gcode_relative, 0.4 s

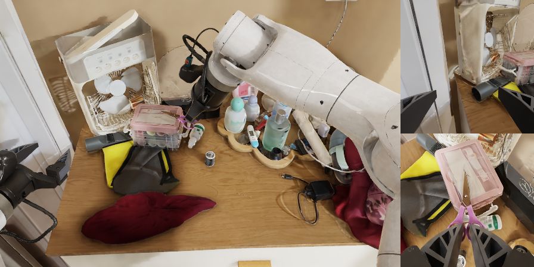R 537 -10 117, 14 41 -90, 88 -48 -8, 9. L 461 313 100, 93 -24 -28, -25 -97 -1, 90. Camera 31 -14 661, 65 -2 -76, -2 -100 1

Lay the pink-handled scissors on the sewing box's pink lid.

T1 G91 G1 X22.2 Y35.3 Z-3.9 A-0.3 B1.1 C-3.5 S0.0
